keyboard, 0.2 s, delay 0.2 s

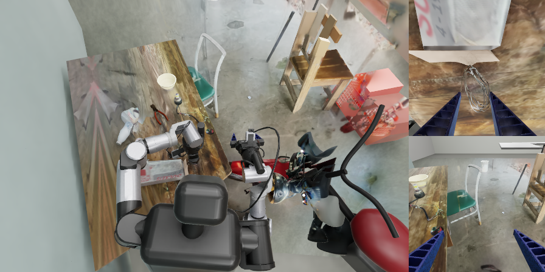R 227 994 640, -8 25 96, 100 0 9, 103. L -43 1137 551, -3 100 -1, -23 0 97, 45. Camera 1185, 1 85 53, 100 -2 0

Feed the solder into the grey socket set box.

L> a1 s1 x15
